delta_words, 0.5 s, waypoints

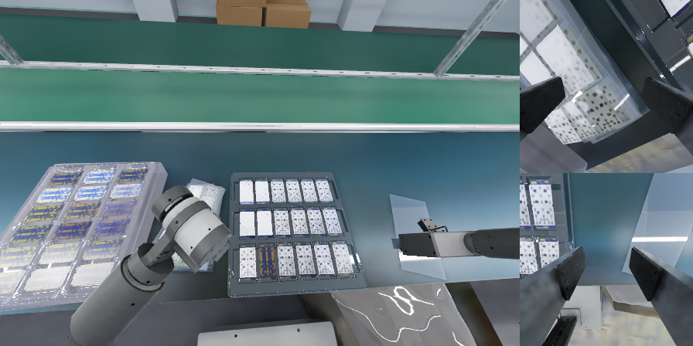R 414 505 140, -1 97 25, 100 0 5, 48. L -114 572 166, -2 99 13, 76 10 -64, 86. Camera 620, 5 83 56, 100 -7 0

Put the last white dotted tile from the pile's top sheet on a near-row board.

R right 0 tipaway 0 open 1 L left 67 down 1 near 4 tipnear 7 cw 31 tipright 5 close 1
